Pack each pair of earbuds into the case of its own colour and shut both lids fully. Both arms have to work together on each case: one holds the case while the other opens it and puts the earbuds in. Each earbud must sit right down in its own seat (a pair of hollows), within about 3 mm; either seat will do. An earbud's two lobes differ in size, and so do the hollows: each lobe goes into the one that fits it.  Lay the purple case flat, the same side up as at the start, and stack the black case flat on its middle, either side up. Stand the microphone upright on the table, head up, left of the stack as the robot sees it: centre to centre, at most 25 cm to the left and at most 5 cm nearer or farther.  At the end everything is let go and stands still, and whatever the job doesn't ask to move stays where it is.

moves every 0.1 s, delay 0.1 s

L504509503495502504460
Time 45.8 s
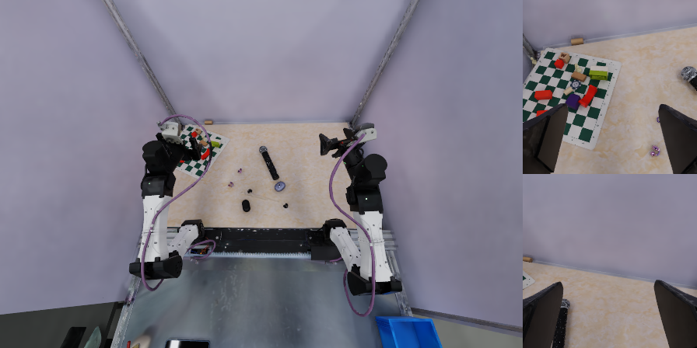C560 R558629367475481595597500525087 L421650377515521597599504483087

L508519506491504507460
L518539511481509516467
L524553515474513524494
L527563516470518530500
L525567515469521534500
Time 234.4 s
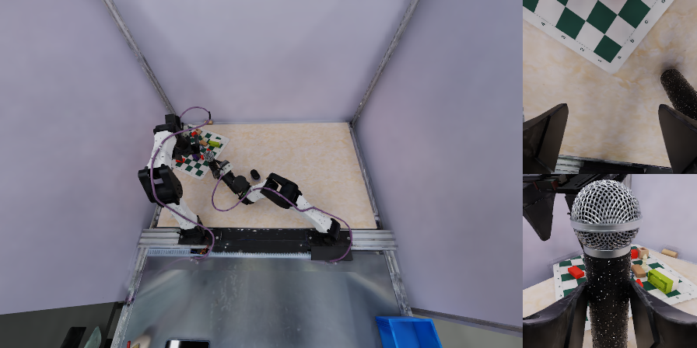C560 R430701384434465567571499570039 L401701393495595532599500517087

R501506501502502502490
R501503499502501502490
R500502499502501503490
R500503499
R499503499
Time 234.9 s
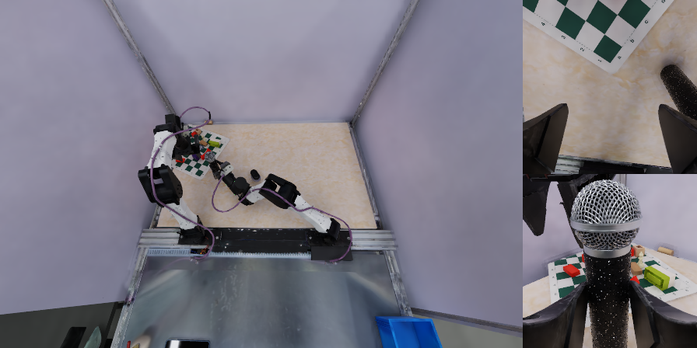C560 R430703385436464568573499568039 L401701393495595532599500517087

R499503499
R499503499
R499503498
R499503498
R499503498
R499503498
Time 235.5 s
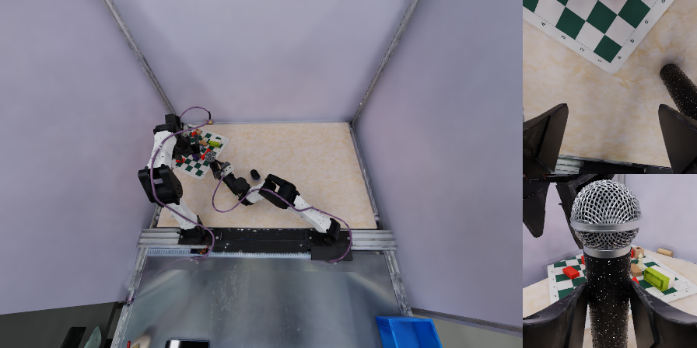C560 R430703385437462568573500568039 L401701393495595532599500517087

R498503498
R498503499
R498503499
R499503499
R499503499
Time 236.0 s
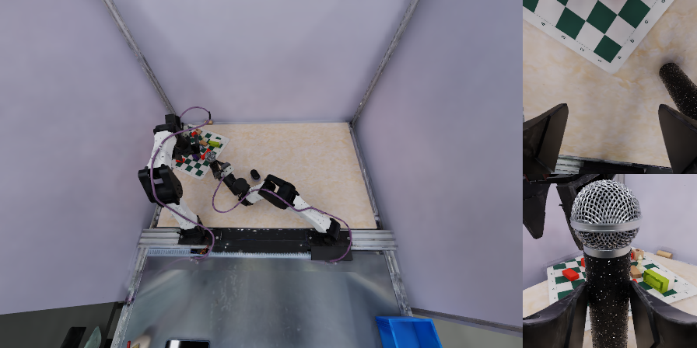C560 R430703385437461568574499568039 L401701393495595532599500517087

R499503499
R499503499499499499540
R499503499499499499540
R499503499499499499540
R499504499499499498514
R499505500499499498509
R499505500499500498506
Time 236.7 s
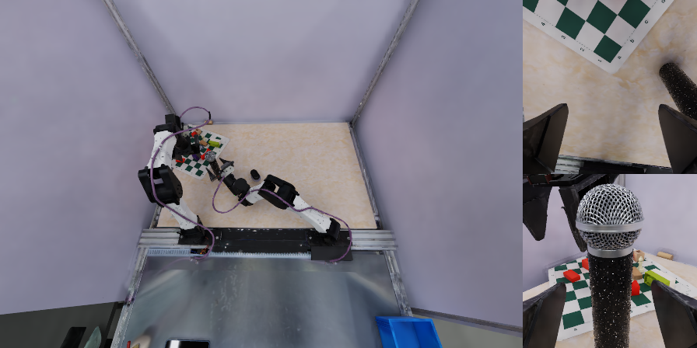C560 R430703384438461567573500568084 L401701393495595532599500517087

R499504500
R499505500
R499504500
R502504498498499497500
R505503495498500497500
R512502488496500495500
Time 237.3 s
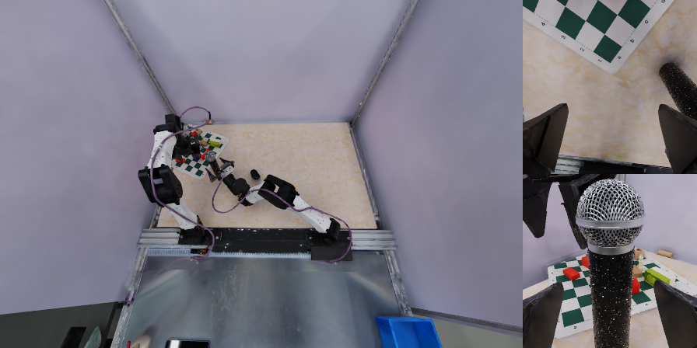C560 R430704384437463568573499568087 L401701393495595532599500517087

R517494482495500495500
R525480475494500497500
R530465471495501499500
R544458474494503499500
R555459478494505497500
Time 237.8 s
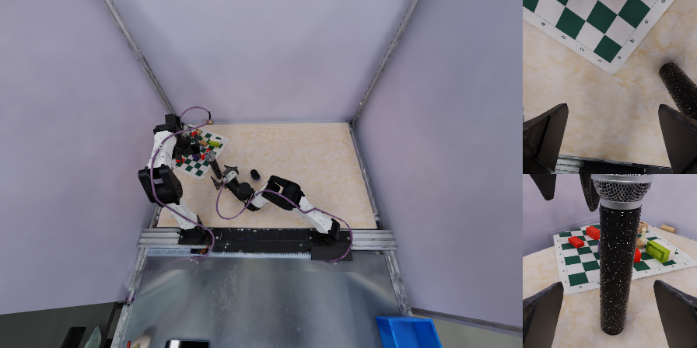C560 R437708374431476568571495570087 L401701393495595532599500517087

R571465494493507493500
R581469508492510491500
R588478519490511489500
R593486527488513487500
R595497528485512485500
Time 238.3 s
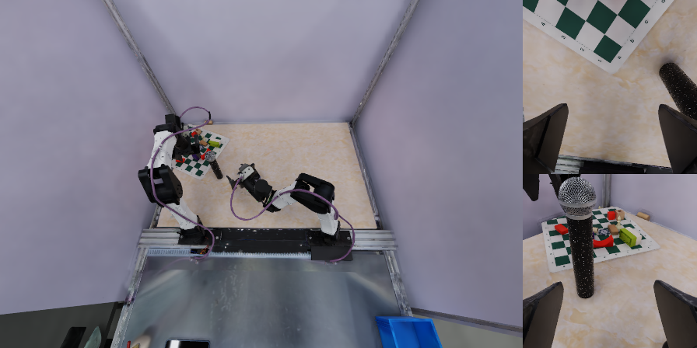C560 R467694372435491576576493564087 L401701393495595532599500517087

R593506523482511484500
R591514519479509485500
R591522516477508485500
R590529513475508486500
R588534510473508487500
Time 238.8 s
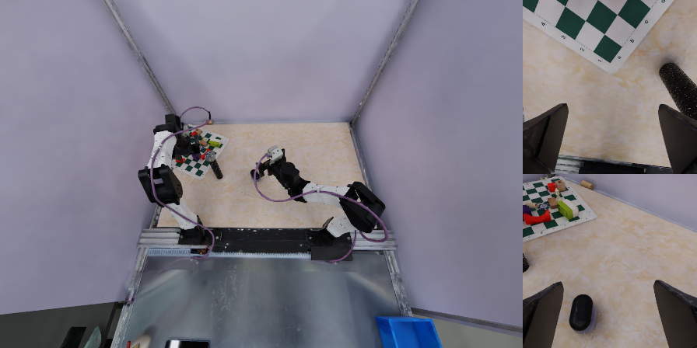C560 R500689381447509584584494554087 L401701393495595532599500517087

R570534504475505490500
R553532499478503493500
R527521495485500496500
R510509495491499499500
R502498498497499501500
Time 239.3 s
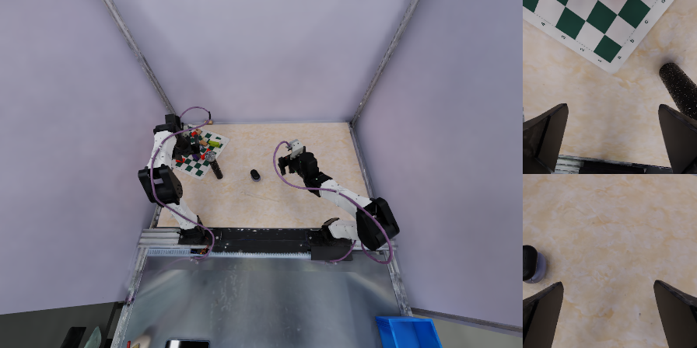C560 R524699383457537582588498547087 L401701393495595532599500517087

R501491502
R501487504503501503500
R502486505503501503500
R502486506503501503500
R502489505503501502500
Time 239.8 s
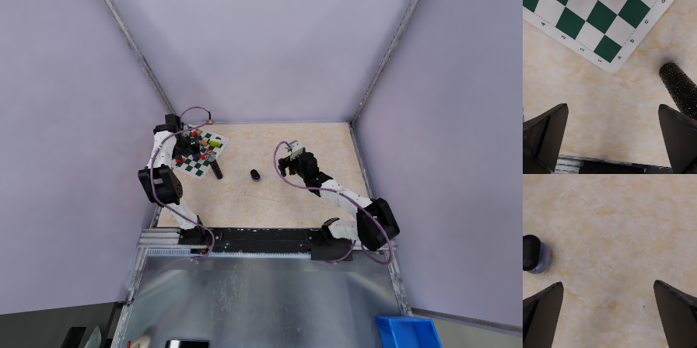C560 R523699382455539581587499549087 L401701393495595532599500517087

R501495503
hold
hold
hold
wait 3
R501502500
